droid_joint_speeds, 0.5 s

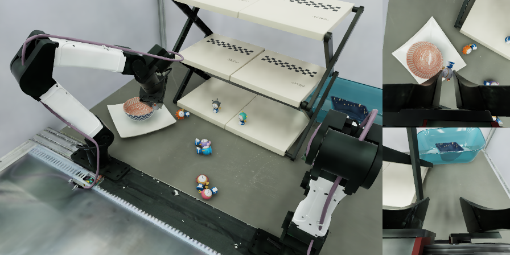R joints -3 79 7 60 -4 4, 333 -311 77, 97 1 -23, -1 -100 -9, 86. L joints -23 64 41 -35 -27 -35, 255 264 102, 59 24 -77, 36 -93 -1, 28. Camera -395 -261 700, 65 38 -65, 51 -86 0

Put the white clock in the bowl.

[0.00, 0.00, 0.00, 0.00, 0.00, 0.00, 0.00, 0.22, -0.06, -0.04, 0.01, 0.02, 0.04, 0.85]
